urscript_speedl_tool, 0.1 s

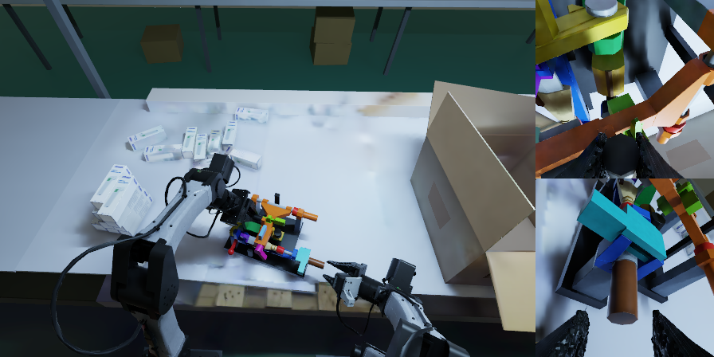R 171 778 285, -77 32 55, 26 -64 72, 41. L -49 716 425, 56 82 8, 34 -32 89, 20. Camera 872, -1 78 62, 100 1 0

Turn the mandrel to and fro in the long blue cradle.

speedl(in_tool([0.000, 0.000, 0.000, 0.00, 0.00, 0.00]), a=5) # right
rq_move(142) # right
speedl(in_tool([-0.001, -0.026, 0.020, -0.05, -0.05, 0.01]), a=5) # left
rq_move(255) # left
